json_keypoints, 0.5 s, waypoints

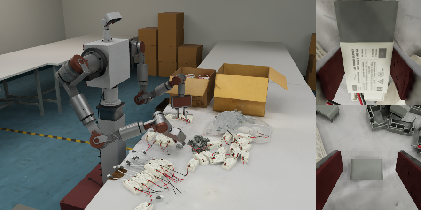R 506 -81 42, 26 59 -76, 91 -41 0, 55. L 380 386 21, 0 0 -100, 80 60 0, 39. Camera 944 -1676 885, -32 88 -34, 94 34 0
{"right": {"points": [475.2, -151.5, 133.7, 472.1, -65.6, 42.0, 540.4, -95.9, 41.8]}, "left": {"points": [380.2, 385.2, 141.2, 403.4, 403.2, 21.2, 356.2, 368.0, 21.2]}}

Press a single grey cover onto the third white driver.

{"right": {"points": [473.3, -148.6, 113.7, 473.8, -64.1, 21.9, 535.7, -92.1, 21.6]}, "left": {"points": [380.8, 385.7, 141.2, 387.6, 391.5, 21.1, 371.7, 379.4, 21.3]}}
